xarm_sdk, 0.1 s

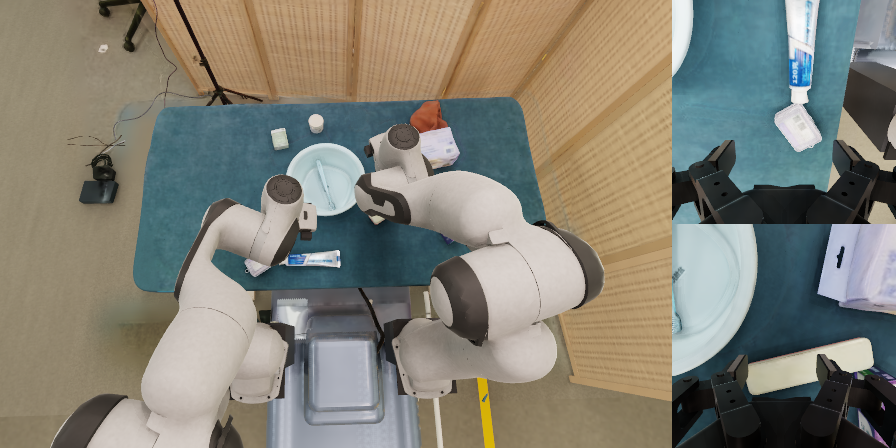R 465 -147 129, 10 1 -99, 34 -94 3, 62. L 290 170 181, -2 21 -98, -100 -1 1, 85. Camera 17 3 1126, 31 0 -95, -3 -100 -1
right.set_servo_cartesian([464.9, -146.6, 128.8, 178.5, -5.6, 19.9])
right.set_gripper_position(620)
left.set_servo_cartesian([289.6, 169.9, 181.3, 179.2, 12.2, -89.7])
left.set_gripper_position(849)

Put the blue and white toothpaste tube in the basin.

right.set_servo_cartesian([410.5, -225.4, 124.7, 179.9, -3.3, 22.9])
right.set_gripper_position(623)
left.set_servo_cartesian([271.9, 116.7, 112.1, 179.4, 17.1, -88.6])
